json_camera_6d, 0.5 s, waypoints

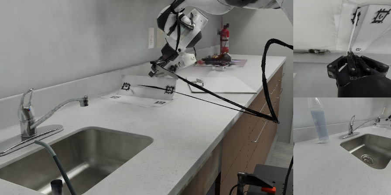R 25 -107 1394, -57 65 50, -46 25 -85, 8. Camera 336, -1 -97 -24
{"arm": {"position": [0.025, -0.107, 1.394], "rotation": [0.680, 0.715, -0.163, -0.463, 0.246, -0.852], "gripper": 0.008}}

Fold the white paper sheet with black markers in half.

{"arm": {"position": [-0.009, -0.102, 1.309], "rotation": [0.709, 0.699, -0.096, -0.467, 0.362, -0.807], "gripper": 0.000}}
